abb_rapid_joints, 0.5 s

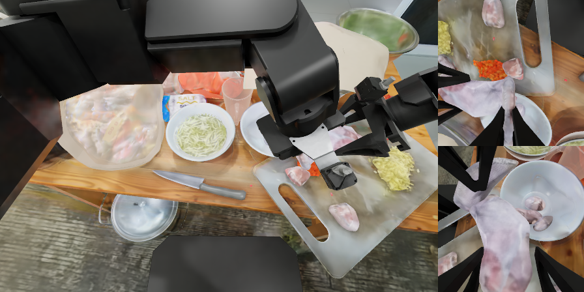R joints -30 58 34 -110 -75 53 67, 423 -200 110, 2 61 -79, 100 -2 1, 59. L joints 76 -4 -84 103 49 -62 -62, 389 -116 126, 2 -36 -93, -32 88 -35, 7. Torso joints 120. Base. Camera 218 25 429, 50 0 -87, 1 -100 0
T_ROB_R: MoveAbsJ [-30.0,58.0,34.1,-109.8,-75.4,52.9,66.7], vmax, fine, tool0;
T_ROB_R: g_MoveTo 58.8;
T_ROB_L: MoveAbsJ [76.1,-4.1,-83.7,102.6,49.0,-61.6,-62.0], vmax, fine, tool0;
T_ROB_L: g_MoveTo 7.0;
Set_torso [120.0];
Set_base [0.0,0.0,0.0];

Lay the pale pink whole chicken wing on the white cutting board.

T_ROB_R: MoveAbsJ [-29.4,58.1,34.1,-110.0,-75.2,53.2,66.3], vmax, fine, tool0;
T_ROB_R: g_MoveTo 25.2;
T_ROB_L: MoveAbsJ [76.1,-4.1,-83.6,102.5,49.1,-61.7,-61.9], vmax, fine, tool0;
T_ROB_L: g_MoveTo 0.0;
